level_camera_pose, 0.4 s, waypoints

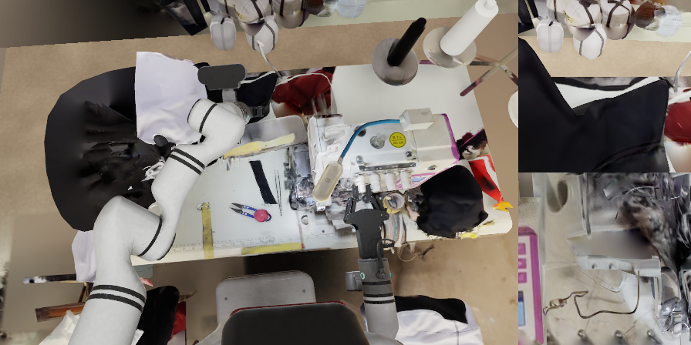R 217 664 127, -7 0 100, -100 0 -7, 21. L -25 772 365, 16 87 47, 98 -17 -2, 0. Camera 874, 0 97 25, 100 0 0
R554666282493500600400500493021 L494693341516587547598483498000

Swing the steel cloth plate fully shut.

R555666278493500600400503493035 L494693335518587546598481498000
